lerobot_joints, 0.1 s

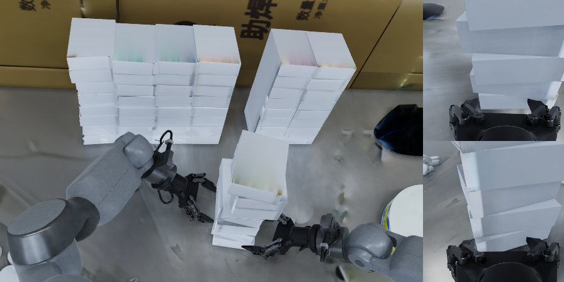R joints -39 32 -37 91 41 2 -19, 425 -97 19, 38 72 -57, 88 -47 -1, 89. L joints 10 -69 45 -42 -25 -17 64, 494 -15 30, -18 -80 -58, -97 22 -1, 89. Camera -4 202 1010, 58 -19 -79, -11 -98 15
{"right_j1.pos": -39.4, "right_j2.pos": 31.7, "right_j3.pos": -37.3, "right_j4.pos": 91.1, "right_j5.pos": 40.5, "right_j6.pos": 1.6, "right_j7.pos": -18.6, "right_grip.pos": 100, "left_j1.pos": 9.5, "left_j2.pos": -68.9, "left_j3.pos": 45.3, "left_j4.pos": -42.4, "left_j5.pos": -24.9, "left_j6.pos": -16.9, "left_j7.pos": 64.4, "left_grip.pos": 100}

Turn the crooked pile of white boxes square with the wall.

{"right_j1.pos": -37.5, "right_j2.pos": 32.1, "right_j3.pos": -36.6, "right_j4.pos": 87.8, "right_j5.pos": 40.6, "right_j6.pos": 2.7, "right_j7.pos": -21.9, "right_grip.pos": 100, "left_j1.pos": 9.7, "left_j2.pos": -69.5, "left_j3.pos": 45.1, "left_j4.pos": -42.9, "left_j5.pos": -25.1, "left_j6.pos": -15.7, "left_j7.pos": 63.3, "left_grip.pos": 100}
